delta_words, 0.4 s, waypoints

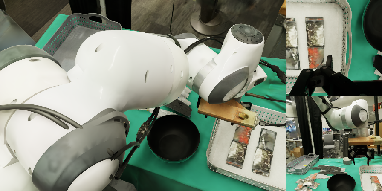R 228 792 448, 5 100 -3, -93 5 36, 70. Camera 961, 0 83 56, 100 0 0

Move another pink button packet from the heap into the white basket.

R left 181 down 14 away 29 tipnear 1 ccw 25 tipleft 1 close 1
